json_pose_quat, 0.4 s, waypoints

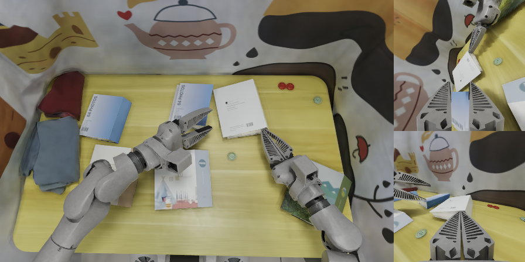R 526 -242 52, 87 41 -28, 43 -90 1, 0. L 550 -62 95, 61 -70 -37, -55 -4 -83, 56. Camera 278 -47 780, 33 2 -94, 2 -100 -2
{"right": {"position": [0.526, -0.242, 0.052], "rotation": [0.130, -0.778, -0.178, -0.588], "gripper": 0.000}, "left": {"position": [0.550, -0.062, 0.095], "rotation": [0.070, -0.458, 0.689, -0.557], "gripper": 0.056}}

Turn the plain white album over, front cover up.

{"right": {"position": [0.546, -0.242, 0.079], "rotation": [0.130, -0.778, -0.175, -0.589]}, "left": {"position": [0.543, -0.088, 0.056], "rotation": [0.069, -0.457, 0.688, -0.560], "gripper": 0.058}}
